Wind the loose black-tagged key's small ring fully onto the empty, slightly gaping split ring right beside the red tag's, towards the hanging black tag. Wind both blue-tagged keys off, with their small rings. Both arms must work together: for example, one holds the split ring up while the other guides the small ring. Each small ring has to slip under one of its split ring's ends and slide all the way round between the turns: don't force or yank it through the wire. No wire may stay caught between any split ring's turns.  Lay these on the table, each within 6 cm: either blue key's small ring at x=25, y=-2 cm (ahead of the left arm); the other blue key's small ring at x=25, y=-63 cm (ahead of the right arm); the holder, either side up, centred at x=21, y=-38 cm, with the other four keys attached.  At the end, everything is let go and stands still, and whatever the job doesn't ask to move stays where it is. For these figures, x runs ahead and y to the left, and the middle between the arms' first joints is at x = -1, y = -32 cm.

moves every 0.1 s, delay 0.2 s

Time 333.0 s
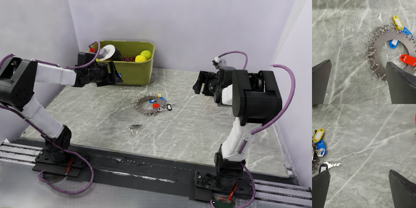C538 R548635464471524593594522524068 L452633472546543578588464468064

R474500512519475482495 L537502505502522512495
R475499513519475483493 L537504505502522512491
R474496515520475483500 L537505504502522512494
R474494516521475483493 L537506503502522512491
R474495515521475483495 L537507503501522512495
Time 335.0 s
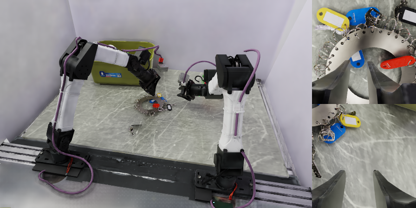C538 R523655479416528546523441577033 L496656478557579523540498408021

R487509495502489496500 L512502497499510502500
R487508495502489496500 L512503497499509502500
R487508495501489497495 L511504496498509503500
R488508494501490497500 L512504497498509502500
R489508493501490498500 L511502497499509502500
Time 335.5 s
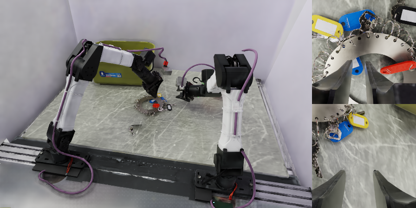C538 R521658479415532541512436576032 L499660478554582518533499406017

R490506493500492499500 L508501496499508501500
R490504493499493500500 L506498495499506500500
R491502494499494501500 L506496496499505499500
R491501494499495502500 L507495497499504498500
R491500494498495502500 L507495497499504498500
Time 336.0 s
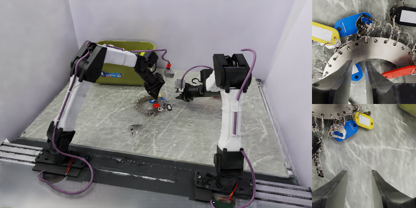C538 R520660479414535537506434575028 L500662478552584515528500404017

R492500495498496502500 L507495498499503498500
R494500496499497502500 L504498497
R497500498 L502500498
L500502498
hold
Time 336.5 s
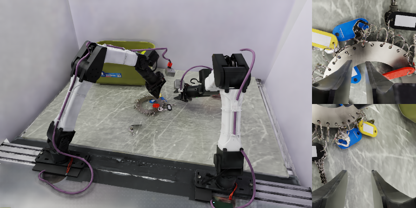C538 R518660478412534533503435576028 L502660478554583513525499403017

hold
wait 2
L504501501499504501500
L507502502497509501500
L510503502496512501494
L509505499495513501494
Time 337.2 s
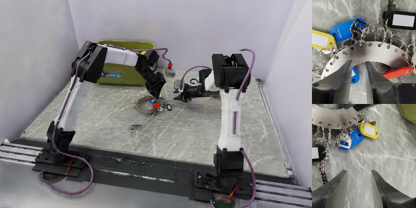C538 R518660477412534533503435576028 L502661478554583511523498403017

L504505495495512502500
L501505494496508502500
R501501499 L500506495497505501500
R501502499 L500506495498503501500
R501502499 L503505497
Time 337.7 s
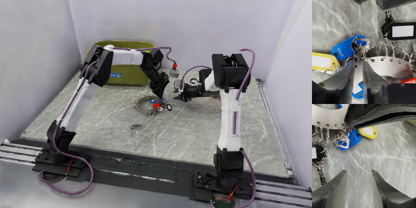C538 R518659478412533533503434575028 L506662479554584501511494401011

R501501499 L503503498
L502501499
hold
hold
hold
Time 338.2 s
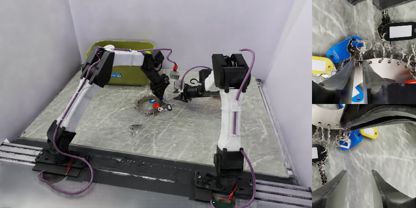C538 R518660477412534533503435576028 L507664478554584499509493401011

L500500499
L501501498
L501501498
L500501498
L500501498
L500501498
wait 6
L499501499499499500495
L499501499499499500495
L499501499499499500493
hold
hold
hold
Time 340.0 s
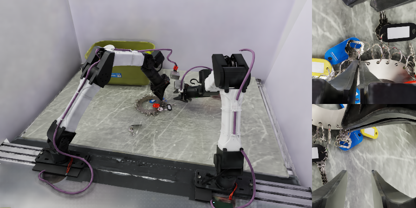C538 R518660477412534533503435576028 L507664478554584499509493401003

hold
hold
hold
hold
hold
hold
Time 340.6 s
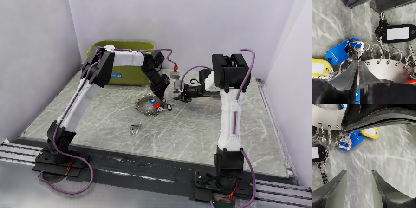C538 R518660477412534533503435576028 L508664478555584499509493401003

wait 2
R503495495495501502500 L498491498500502497498
R507490490490502505500 L498482496501504493498
R508485485486502508500 L498474492501505489498
R509478482485502510500 L500465492501507485498
R507475480485501512500 L503456496504507482498
R504476477484500513500 L507448500506508478498
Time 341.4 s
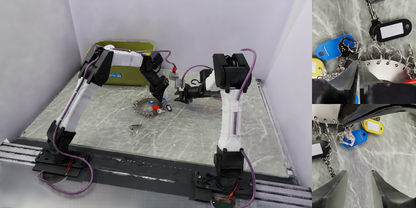C538 R519660475412535532507443582028 L506664473556583495507489401003

R500479474483500513500 L510443500508508476498
R499480473483500513500 L513440498509509475498
R497481472483500514500 L514440496509509475498
R496481473483500514500 L515442494510510474498
R494482473483500514500 L515444492510510474498
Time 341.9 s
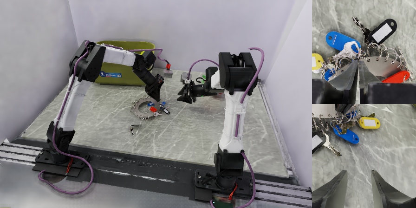C538 R522654468410531530517461591028 L503658467566574489501484401003

R492482475484500514500 L515445491510509473498
R493484483490499511500 L515450498510508477498
R493484486492499510500 L515451499510507478498
R493485488494499509500 L515453500510506478498
R492486487494499509500 L513456497509506479498
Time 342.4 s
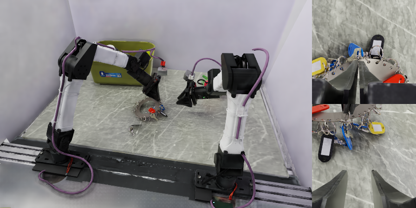C538 R520652459407526527524484596028 L503651460577562485493485401003

R493485491497499507500 L512457500508505482498
R493485494498498507500 L514457502508505483498
R493486495499498506500 L513458502508505483498
R493487494499498506500 L511460499508505484498
R493488493499498506500 L511460498508505484498
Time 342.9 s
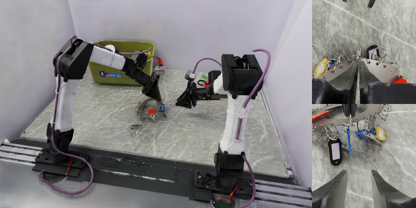C538 R519651455407523527527497596028 L504648457582555484488488401003

R492488493500498506500 L512460499508505484498
R492487493500498506500 L512460499508505484498
R492487495502497505500 L512461501508504485498
R493486498503496504500 L512462503508504486498
R493487499505496503500 L512463505508504488498
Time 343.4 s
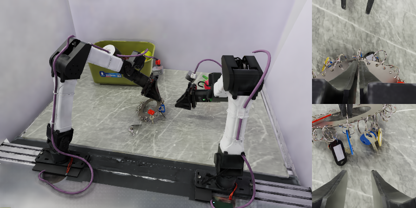C538 R519651452406521528530506595028 L504647454585549482486488402003

R494488499505496502500 L512464505508504488498
R494488500506496502500 L511465505508504489498
R494489499505496502500 L511465505508504489498
R495490500505497502500 L510468505507503490498
R497493500503498501500 L508474505506503492498
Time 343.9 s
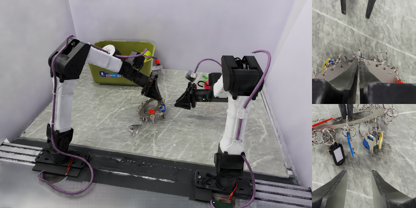C538 R518650452406519528529505596028 L504645454587547482485490402003

R499496500 L506483505504501495498
L504492505503500498498
L502498504
L500501502
L500502502
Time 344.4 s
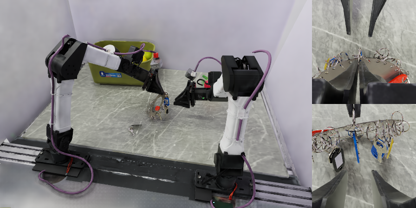C538 R517647452405517526527502596028 L507637454590540482482497402003

L499502501
L499503501
L499503501
L499503501
L499503501
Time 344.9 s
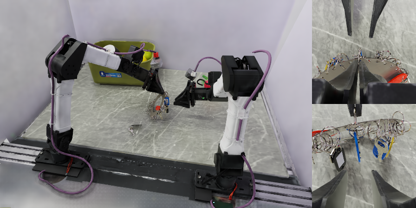C538 R517647452405517526526502596028 L507637455590540482482497402003

L499503501
L499502501
L499502501
L499502501
L499502500
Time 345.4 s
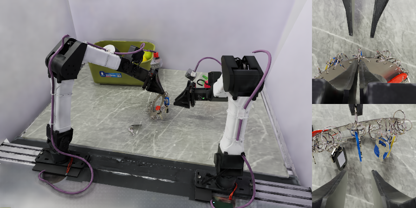C538 R517647452405517526526503596028 L507637455590540482482497402003

hold
hold
hold
hold
hold
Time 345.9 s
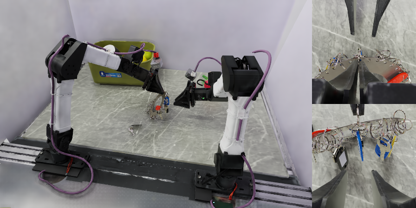C538 R517647452405517526526503596028 L507637455590541483483498402003

hold
hold
hold
hold
hold
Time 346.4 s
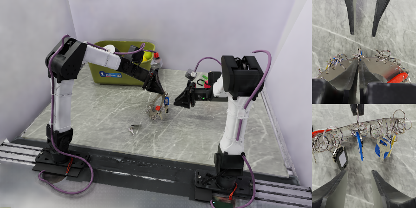C538 R517647452405517526527503596028 L507637455590541483483497402003

hold
hold
hold
hold
hold
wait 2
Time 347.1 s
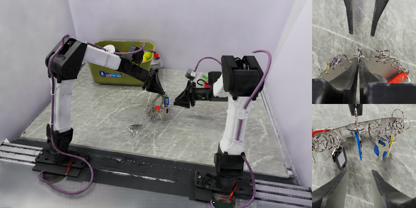C538 R517647452405517526527503596028 L507637455590541483483497402003

hold
hold
hold
hold
hold
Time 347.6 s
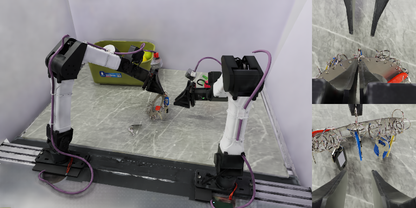C538 R517647452405517526527503596028 L507637455590541483483497402003

hold
hold
hold
hold
hold
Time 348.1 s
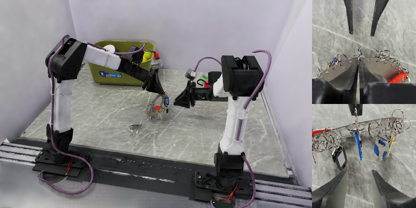C538 R517647452405517526527503596028 L507637455590541483483497402003

hold
hold
hold
hold
hold
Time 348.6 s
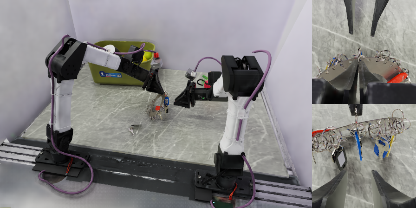C538 R517647452405517526527503596028 L507637455590541483483497402003

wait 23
R495499501
R491498502500499500500
R487497503500498500492
R487497504499499500492
R491499504498500500494
R493503503497501500500
R495505502497502500500
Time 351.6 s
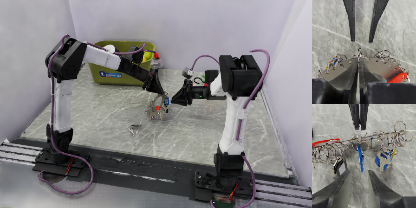C538 R513645452404517523523500597021 L507638455590541483483497402003

R494506503497502500500
R494507503496502500500
R494509502496502500500
R494510502495502500500
R496510502495502500492
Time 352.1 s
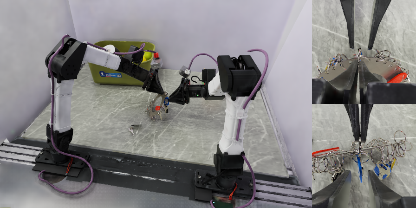C538 R510644453404516523523498597021 L507638455590541483483497402003

R498510501495502500492
R500509501496502500494
R501509501496502500500
R501509501496502500500
R501510500495502500500
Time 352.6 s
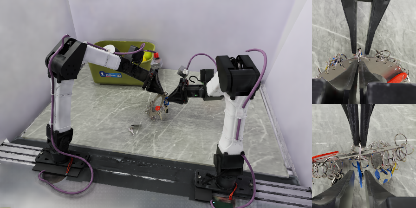C538 R509644454404516523523498597013 L507638455590541483483497402003

R501509500495501500495
R501506499497501500495
R501503499
hold
hold
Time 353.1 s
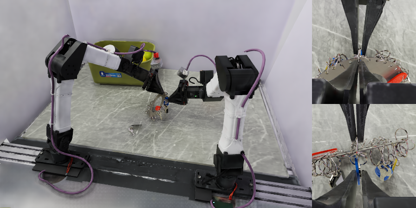C538 R509647454404517524525502597006 L507638455590541483483497402003

hold
R501501499500500500494
R501501499500500500494
hold
hold
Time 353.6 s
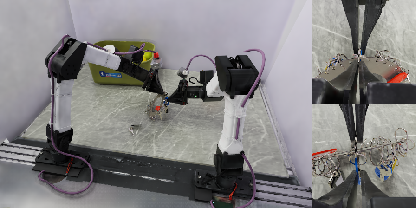C538 R509647454404517524525502597004 L507638455590541483483497402003

hold
hold
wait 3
R501500498492501502497
R502500497484502505497
R503499496477503507497
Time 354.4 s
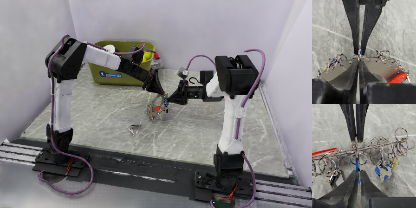C538 R509647454404517524525502597004 L507638455590541483483497402003

R504499496473504509497
R505497497472504509497
R504496498471504509497
R504495499470504509497 L501499501
R504494499470504509497 L501499502
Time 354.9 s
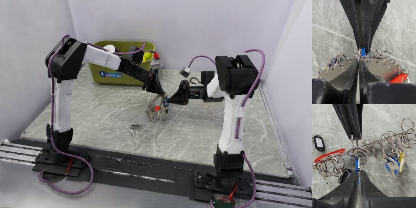C538 R509646452404516524527526593004 L506638455589541483483497402003

R505493499470504509497 L501499501
R505492500470505509497 L501499502
R504491501470505509497 L501499502
R504491501470505509497 L501499502
R503490502470505510497 L501499502
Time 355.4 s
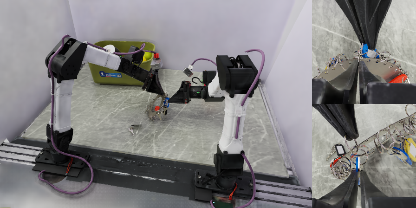C538 R510645451404515524528557577004 L506638455589541483483497402003

R503489503471505510497 L501499501
R503488503471504510497 L501499501
R503487503472504510497 L501499502
R502486503473504510497 L501499502
R501485504474503510497 L501499502
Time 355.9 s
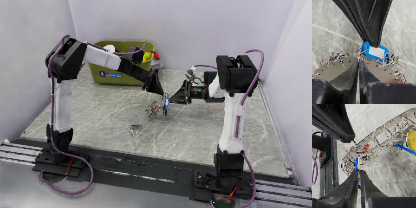C538 R511644451404514526526583550004 L507638454589541483482497402003

R500484504474503510497
R500484504474502510497
R500483504475502510497
R500483504475502510497
R500484505483501508497
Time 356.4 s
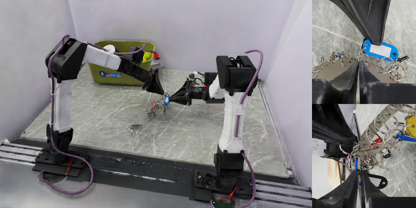C538 R511642451405514527519597516004 L507638455590541483482497402003

R501487505491500505497
R501489504497499503497
R501491504
R501491504
R501492505503499502497
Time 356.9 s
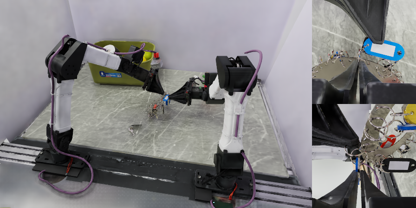C538 R511640451404513527512599496004 L507637455590541483482497402003

R501493504503499501497
R501494503503499501497 L499503499
R501495502 L498503498
R501496502 L498504498
R501497501 L498505497
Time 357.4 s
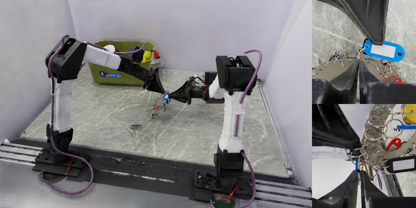C538 R511639452404512526511599496004 L507636455590540483482499402003

R501497501 L497505497
R501498501 L498505497
R500498500 L498505497
L497505498
L497505498
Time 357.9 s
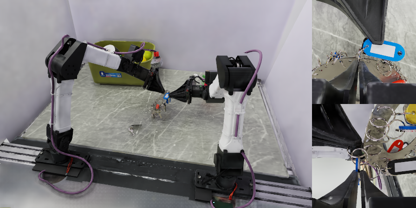C538 R511638452404511525511599498004 L507636455590540483482499402003

L498505498
L498505497
L498505498
L498504498
L498504498
L498504498
L498504498
L498504498
L498504498
L498504498
L498503498
L498503498
L499503499
L499503499
L499503499
R501498501498501500497 L499502499499502501499
R501496501496501500497 L499502499499503501499
R502494501494502500497 L499502500499505501499
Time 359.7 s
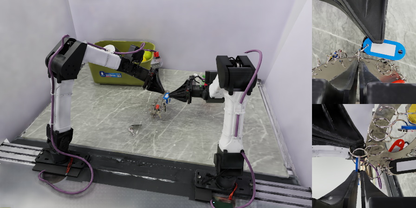C538 R511638452404511525511599498004 L507637455590540483482499402003

R502492502493502500497 L500501500498506500499
R503490504493502499497 L501500501498507500499
R503489506493502499497 L503498501500508500499
R503488507492502499497 L505496503502508499499
R502488507492502499497 L506493506504508498499
